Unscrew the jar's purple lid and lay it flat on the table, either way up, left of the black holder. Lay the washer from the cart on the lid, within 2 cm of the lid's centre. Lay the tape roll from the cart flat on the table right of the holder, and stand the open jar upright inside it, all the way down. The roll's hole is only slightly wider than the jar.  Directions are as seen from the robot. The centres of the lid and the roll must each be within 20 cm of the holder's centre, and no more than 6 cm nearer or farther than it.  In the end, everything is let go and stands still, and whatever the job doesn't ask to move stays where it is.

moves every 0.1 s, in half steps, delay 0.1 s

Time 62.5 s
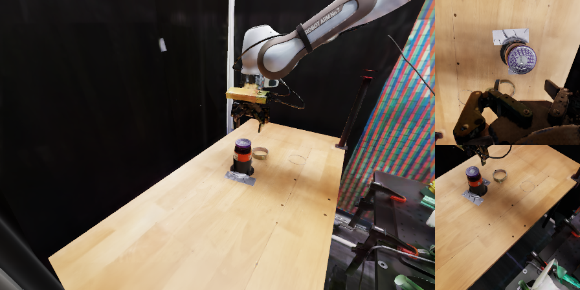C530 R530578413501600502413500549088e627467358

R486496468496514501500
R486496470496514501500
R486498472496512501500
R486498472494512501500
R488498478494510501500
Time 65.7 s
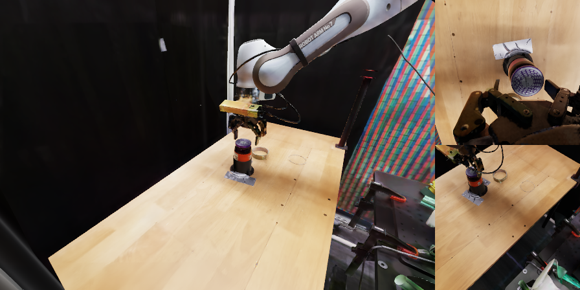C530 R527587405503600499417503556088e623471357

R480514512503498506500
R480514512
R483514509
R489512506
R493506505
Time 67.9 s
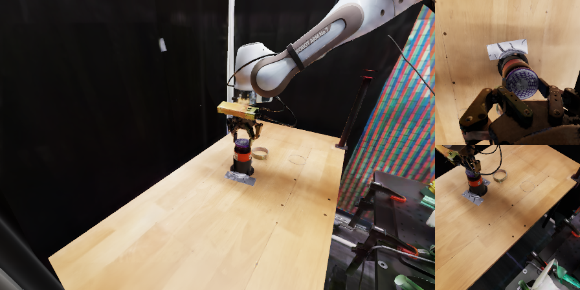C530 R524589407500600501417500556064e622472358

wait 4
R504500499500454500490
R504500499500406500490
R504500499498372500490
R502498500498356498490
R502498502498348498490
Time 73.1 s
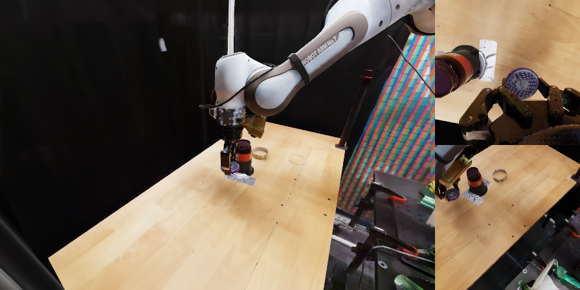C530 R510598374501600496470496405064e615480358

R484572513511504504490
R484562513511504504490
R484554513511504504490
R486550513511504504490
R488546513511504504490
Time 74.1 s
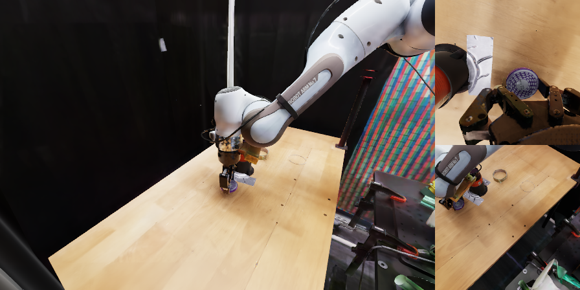C530 R509616374501600496469496405064e609490360

R490524512511502504490
R490524512511502504490
R490518510509504504490
R490512510509504502490
R492508510511504502490
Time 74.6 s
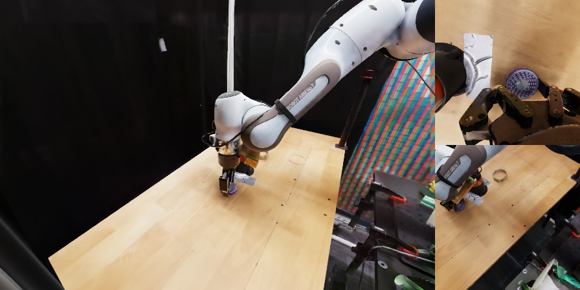C530 R509619374501600496469496405064e608492360

R492506510511502502490
R494506509511502502490
R494506509511502502490
R493506507509502502490
R495504505505502503490
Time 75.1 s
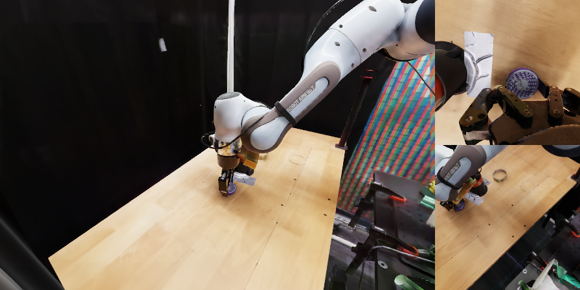C530 R508620375501600499468499405064e608492360

R499502504
hold
hold
hold
R504500497
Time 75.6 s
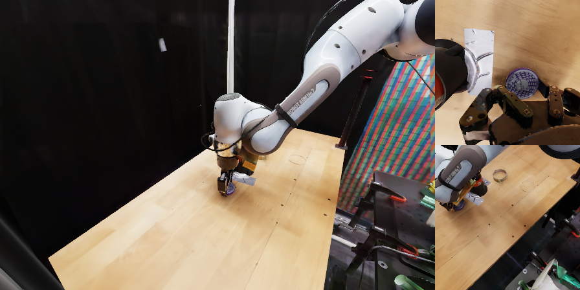C530 R508620376500600500468500405064e607492359

R504500497
R504500497
R504500497
R504498497
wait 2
R502498500500500500524
R502498500500500500524
R502498500500500500524
R502498500500500500516
R502496498500500500507
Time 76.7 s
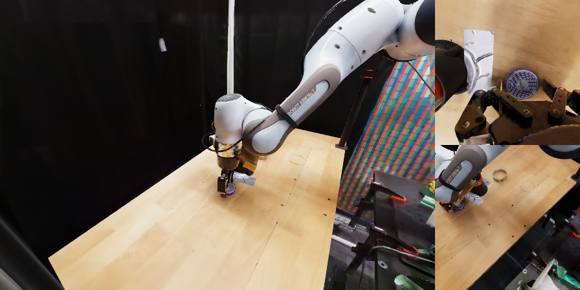C530 R508620376500600500467500405088e607492359

R500496498
R500496500
R500496500
hold
hold
hold
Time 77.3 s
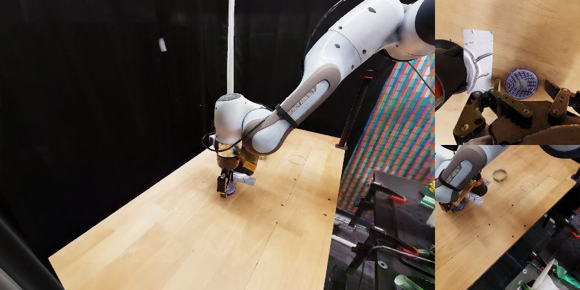C530 R508620375499600500468500405088e608491359

hold
R502456500
R502410500
R504370499
R510346498
R520342500497500494500
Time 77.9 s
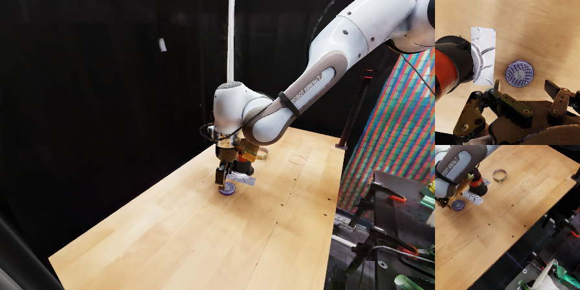C530 R506606377497600502468501405088e611485358

R527346503495500495500
R543372532493500495500
R556396558493498495500
R562438576491496496500
R562470579491496496500
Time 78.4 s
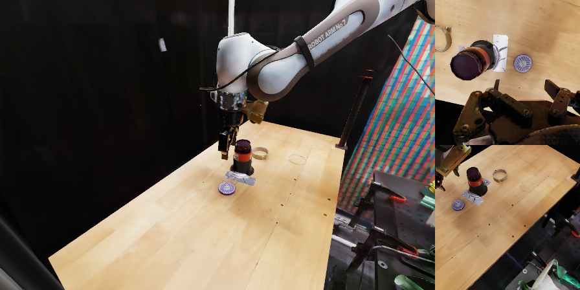C530 R511581386498600505466504406088e620473356

R557492572489496496500
R552504567489494498500
R548506566489494498500
R544504567492494500500
R532526549492496500500
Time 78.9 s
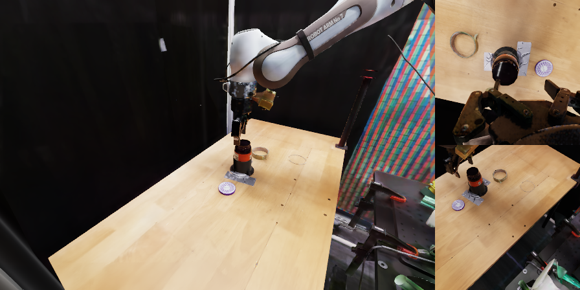C530 R522581403500600503466503406088e625471360

R520544531492496502500
R506550511492496502500
R492558500493494503500
R485556495493494505500
R481552498493494505500
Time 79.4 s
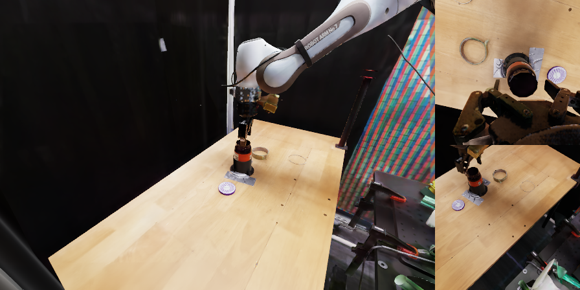C530 R527588407502600502466503406088e626472363

R482546500495496505500
R480538500495496505500
R480532502497496505500
R480530502496496503500
R482528501496494503500
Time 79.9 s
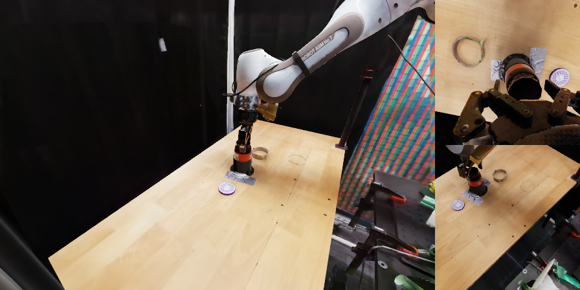C530 R527594407501600501466502406088e624474365

R482530501496494503500
R480528502498494502500
R480524502498496502500
R480518504499496504500
R480514504499496504500
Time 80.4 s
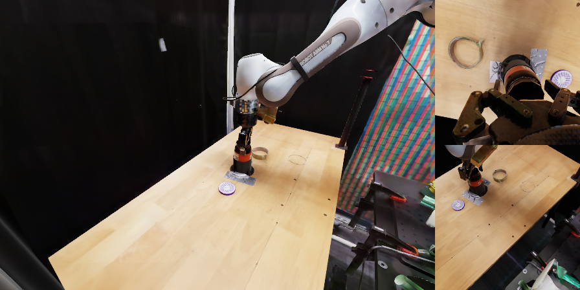C530 R527596406501600501466501406088e623475365

R481512506
R482512503
R482512503
R484510501
R486506501
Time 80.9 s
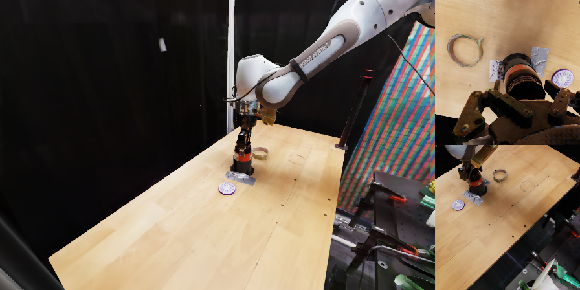C530 R526598407500600502467502406088e623476365

R488502500
R490500502
R494498501
hold
hold
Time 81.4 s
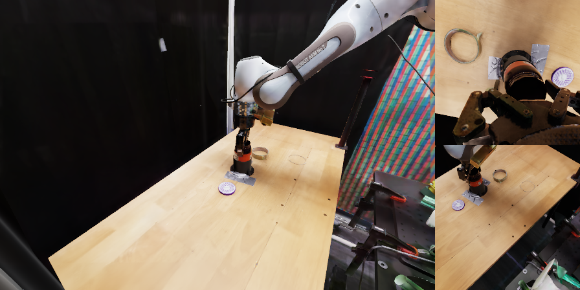C530 R524598407499600500467500405088e622477365

R504500497
R506500497
R506500497
R506500499
R506500499
R506500499
R506500497
R506498497500500498460
R504498497500500498460
R504498497500500498460
